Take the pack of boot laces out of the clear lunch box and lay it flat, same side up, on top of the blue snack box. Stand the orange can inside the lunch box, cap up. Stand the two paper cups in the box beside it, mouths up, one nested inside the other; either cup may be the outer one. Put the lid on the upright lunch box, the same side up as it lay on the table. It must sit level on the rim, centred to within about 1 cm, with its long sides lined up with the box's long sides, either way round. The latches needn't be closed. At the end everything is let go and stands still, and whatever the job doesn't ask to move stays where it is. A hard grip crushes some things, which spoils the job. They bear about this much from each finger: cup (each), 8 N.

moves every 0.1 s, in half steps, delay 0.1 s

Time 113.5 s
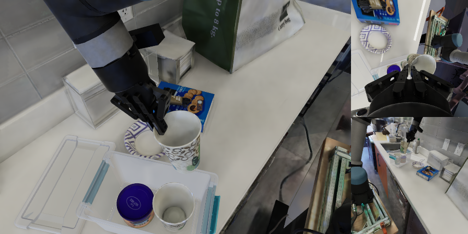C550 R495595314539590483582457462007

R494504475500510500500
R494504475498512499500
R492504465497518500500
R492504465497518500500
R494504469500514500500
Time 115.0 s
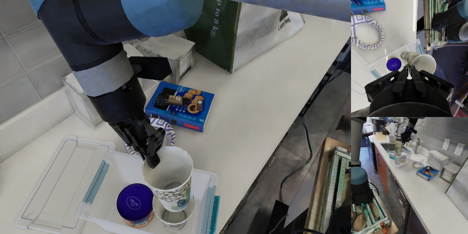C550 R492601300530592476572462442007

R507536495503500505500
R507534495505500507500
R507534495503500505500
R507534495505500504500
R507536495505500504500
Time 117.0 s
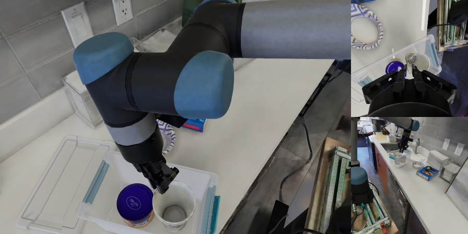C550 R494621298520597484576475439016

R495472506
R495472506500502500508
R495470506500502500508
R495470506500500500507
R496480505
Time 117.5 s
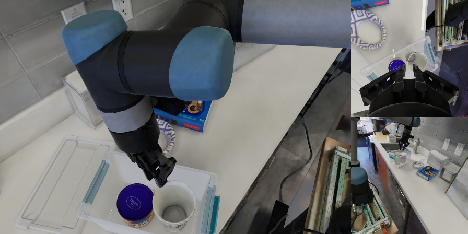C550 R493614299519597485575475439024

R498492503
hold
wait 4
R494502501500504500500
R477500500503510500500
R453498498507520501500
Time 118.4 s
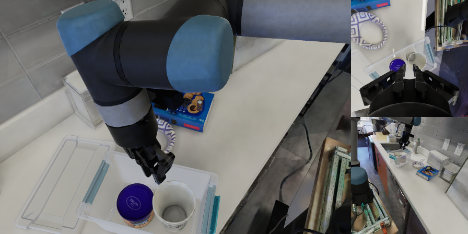C550 R492612300519597485575475438024

R428498494510530500500
R412498489512540501500
R398500484512546504500
R391502480512548504500
R390504475511548506500
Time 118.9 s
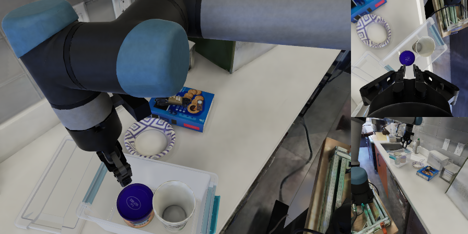C550 R475611298514598488555482418024

R395506471511548506500
R405508469509544505500
R418508471506538505500
R437508476505528504500
R461506485503518502500
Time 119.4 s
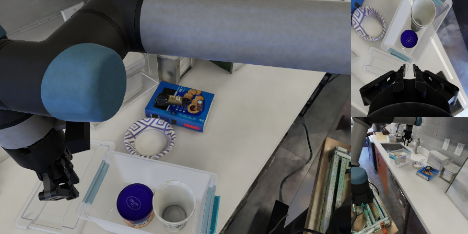C550 R453612292506599492525490404024

R482506491502508501500
R495504496
R500504497
hold
hold
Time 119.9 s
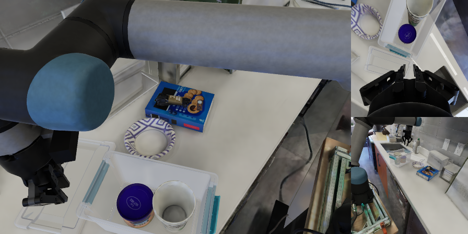C550 R449612291505600492519492402024

hold
R488514496500504500500
R458552492504516501500
R422602489507532501500
R398642484510544503500
R396658480510548503500
R415646476509542505500
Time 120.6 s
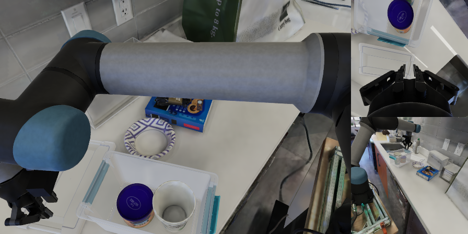C550 R436631289502600496499496400024

R442604483508530503500
R475550490504514501500
R491514498
hold
hold
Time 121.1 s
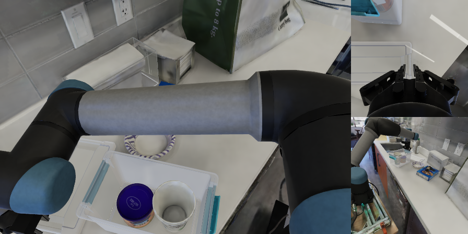C550 R426647286500600500482500402024

hold
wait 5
R500510500
R500518500
R500518500
R500518500
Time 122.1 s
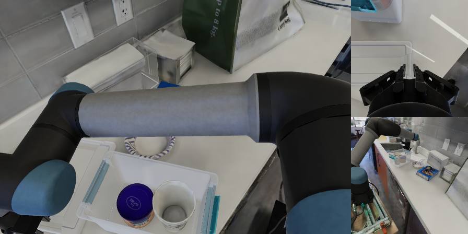C550 R426649286500600500482500402024

R500518500
R500520500
R501516498
R503514500
R503510500
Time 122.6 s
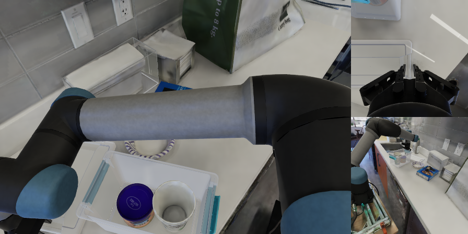C550 R426652286500600500482500402024

R503508500
R502506501
R502504501
R502502501500500500476
R502500501500500500476
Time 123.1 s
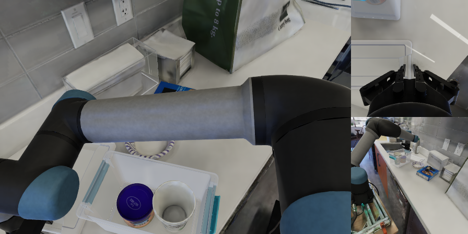C550 R426653286501600500482500402023

R500498500500500500478
R500492500500500500490
R500480500499496502489
R502468501499492502489
R499460502499488502490
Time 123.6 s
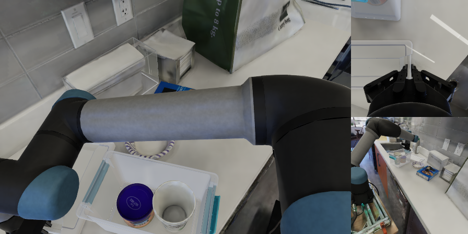C550 R426652286501600500484500401011

R499462502502490501490
R499472502
R499482502
R499486502
R499486502
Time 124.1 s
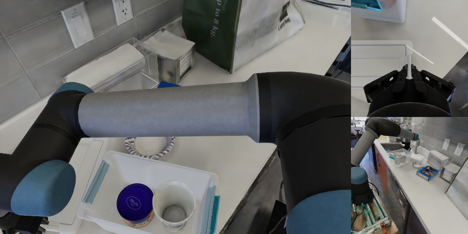C550 R426648286501600500489500401011

R500488500
R500488500
R499492502
R500494500
hold
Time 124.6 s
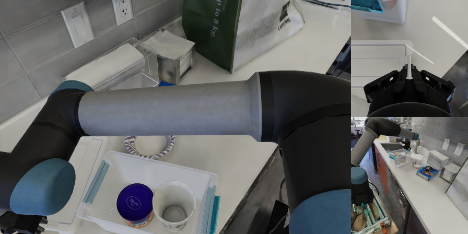C550 R426647286500600500489500401011

hold
hold
hold
R496478502498502499490
R489420501498510499490
R485350503500520500490
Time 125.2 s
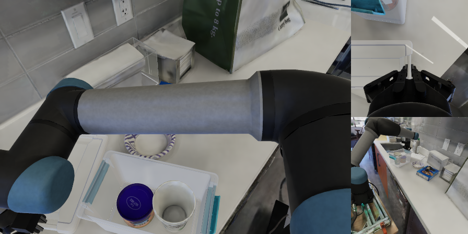C550 R426644286500600500488500401011

R494308501500526500490
R506310499500524503490
R512362497499516502490
R508434499500508503490
R503482500
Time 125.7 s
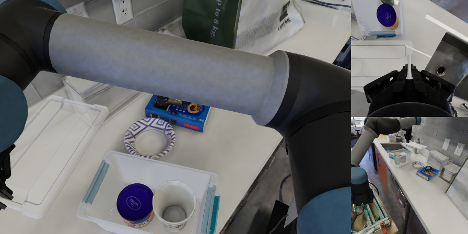C550 R426609286500600500473499404011

hold
hold
hold
R499502502501502498490
R503502505501508498490
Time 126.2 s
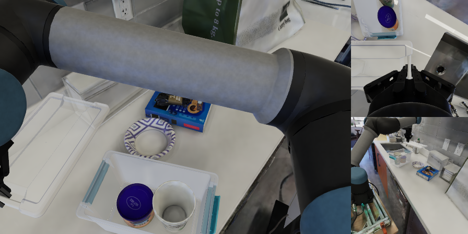C550 R426607286499600500472500404011

R508502509500518500490
R516504512500528500490
R519502518499536502490
R525502523500542500490
R530500526499548502490
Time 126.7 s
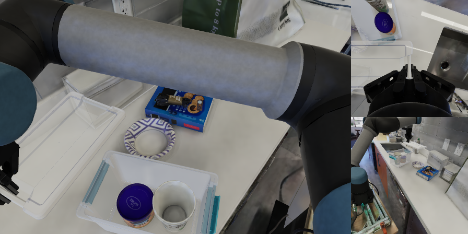C550 R429608288499600500455500411011

R535500527499554502490
R542502528499560502490
R545504527499564502490
R549506528499564502490
R550508527500564503490
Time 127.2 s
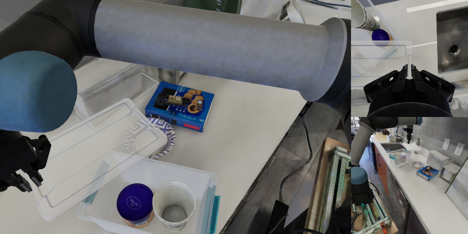C550 R437609294499600500421499439011

R553510526499564502490
R554510525499564502490
R554510522499562502490
R554512519499560502490
R550512517499554502490
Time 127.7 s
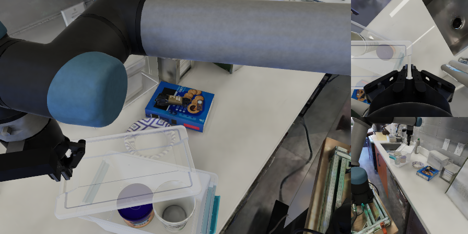C550 R449611299497600500401497485011

R546512516499548502490
R540510511500542500490
R533510510500534500490
R525508507500526500490
R516504505499516502490
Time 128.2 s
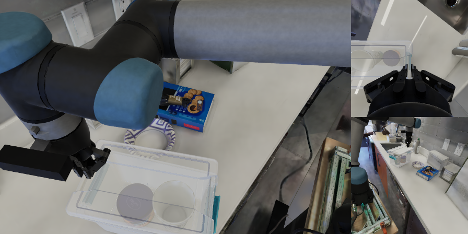C550 R458613302497600501402497519011

R508502503499508502490
R503500502
hold
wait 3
R500512500
R500524500
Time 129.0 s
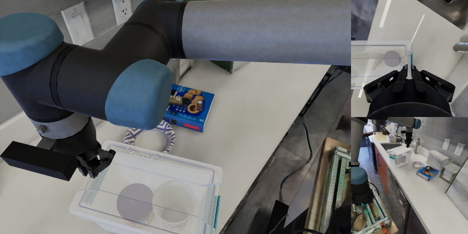C550 R460614302496600500403496524011

R498528499
R498524499
R497520500
R497516500
R497514500
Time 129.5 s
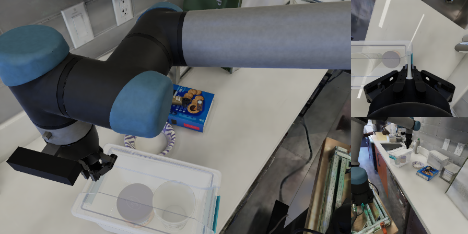C550 R460618302496600501403496524011

R494512501
R492510501
R492510501
R497512500501500496490
R498514499499500494490
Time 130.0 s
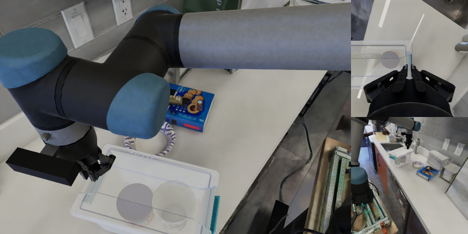C550 R459619303496600501403496524011

R498516499499500494490
R498512499
R498508499
R498504499500500497514
R498504499500500497511
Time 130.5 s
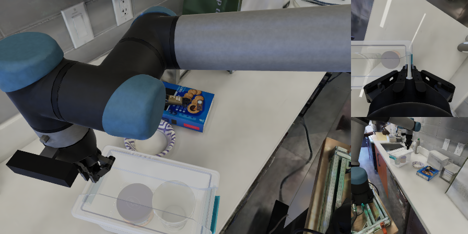C550 R459620303498600500403498524011

R498492499498498499511
R498480499
R498468499
R499474502
R500472500502500501540
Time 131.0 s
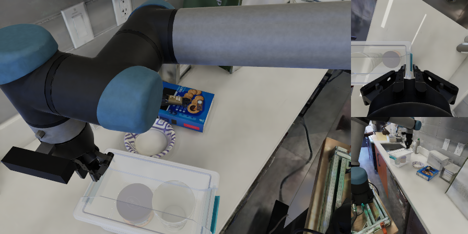C550 R459617303499600500403499523022

R500470500502500501540
R500472500500500500540
R500484500500500500540
R500492500500500500536
R500496500500500500523
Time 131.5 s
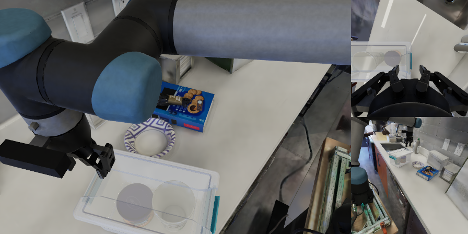C550 R459613303499600500403499524068

R500496500500500500510
hold
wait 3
R513476526
R541434571
R553416588
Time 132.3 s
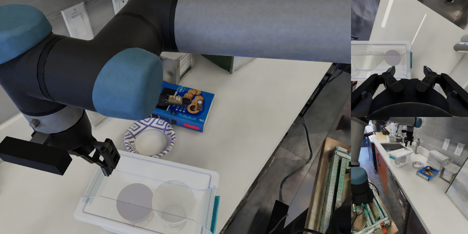C550 R460611305499600500403499523085

R537444557
R511482519
hold
hold
hold
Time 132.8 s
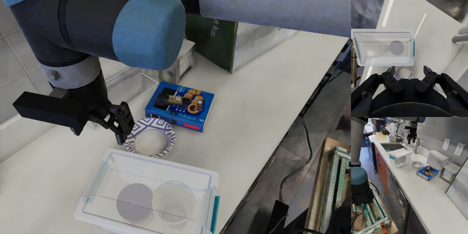C550 R466602314499600500403499524085

hold
hold
hold
hold
hold
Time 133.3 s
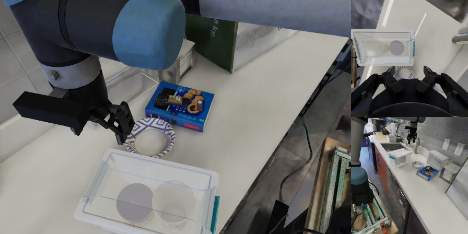C550 R466602314499600500403499524085

hold
hold
hold
hold
hold
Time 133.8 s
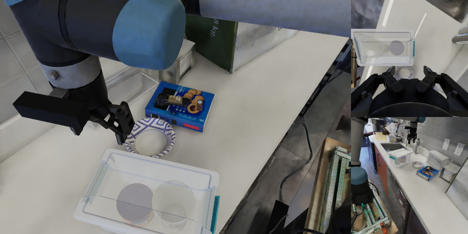C550 R466602314499600500403499524085

done
